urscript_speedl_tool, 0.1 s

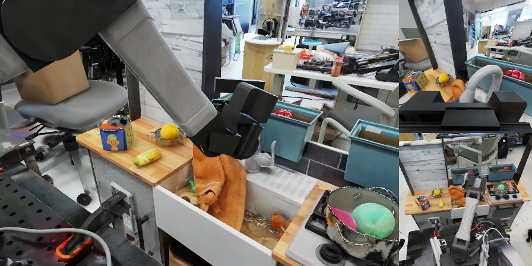R 60 306 561, -4 20 98, 100 8 2, 37. Camera 599, 0 47 88, 100 0 0

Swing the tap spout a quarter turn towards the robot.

speedl(in_tool([-0.007, 0.022, -0.045, 0.32, -0.02, -0.05]), a=5)
rq_move(139)
